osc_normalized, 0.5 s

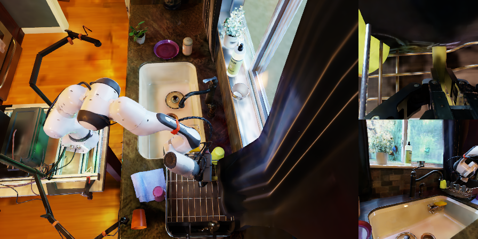R 706 -274 67, 58 -5 -81, -8 -100 0, 16. Camera 522 -549 1284, 3 45 -89, 100 -3 2

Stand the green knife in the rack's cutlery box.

[-0.064, -0.032, 0.334, 0.012, 0.085, 0.104, 1.00]
